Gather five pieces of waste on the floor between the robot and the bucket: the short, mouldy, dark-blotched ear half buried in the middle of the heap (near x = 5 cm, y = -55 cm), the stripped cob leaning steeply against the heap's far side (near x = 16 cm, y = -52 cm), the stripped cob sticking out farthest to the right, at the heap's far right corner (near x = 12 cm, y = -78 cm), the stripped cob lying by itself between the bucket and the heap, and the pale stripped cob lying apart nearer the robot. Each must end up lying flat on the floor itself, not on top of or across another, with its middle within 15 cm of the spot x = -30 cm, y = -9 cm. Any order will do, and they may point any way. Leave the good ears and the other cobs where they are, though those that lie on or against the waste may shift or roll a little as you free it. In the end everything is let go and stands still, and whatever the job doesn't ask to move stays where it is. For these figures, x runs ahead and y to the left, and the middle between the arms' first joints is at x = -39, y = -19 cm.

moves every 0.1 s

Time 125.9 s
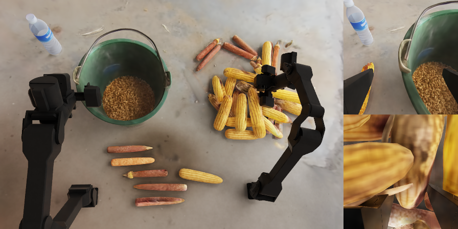C574 R616726336474596509515495599037 L437665315498563578600501501086

R499475498
R501476502
R501476503
R500477507502500500490
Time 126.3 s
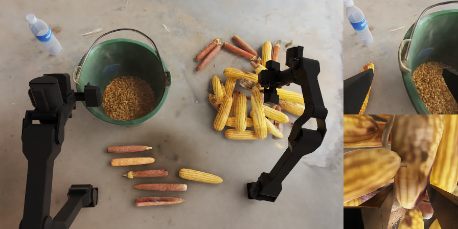C574 R616716337474596509515495599037 L437665315498563578600501501086

R500479510
R491476508503500500490
R480472504503501499490
R467468498503501499490
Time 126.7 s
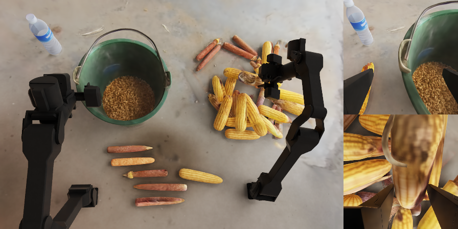C574 R611707339475596512515491598037 L437665315498563578600501501086

R460465496504501499490
R464469495503501499490
R469474496502501499490
R485485497
